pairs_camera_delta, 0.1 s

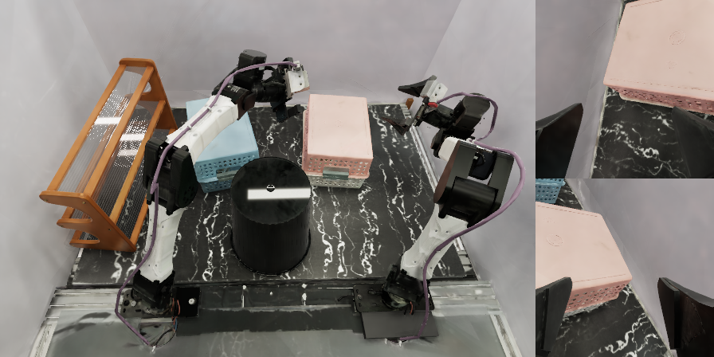R 363 -218 879, -82 -48 31, 50 -87 -5, 89. L 84 -239 889, 87 -13 47, 18 98 -5, 89. Camera 864, -1 -57 -82

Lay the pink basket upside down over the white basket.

done
